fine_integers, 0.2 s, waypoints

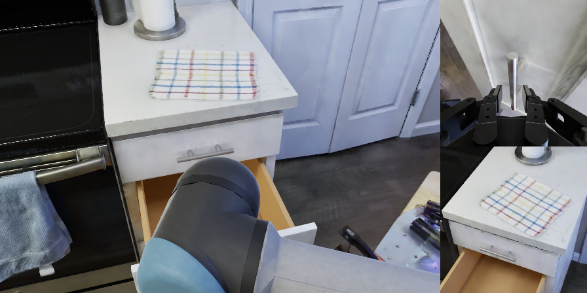R 454 46 -353, 9 -92 -37, 34 -32 88, 29. Camera 199 470 584, 40 -63 -66, -85 -53 0
45421,4585,-35275,19145,3964,-1372,2890

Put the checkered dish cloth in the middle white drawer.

45220,5191,-32959,19427,4245,-1374,2872
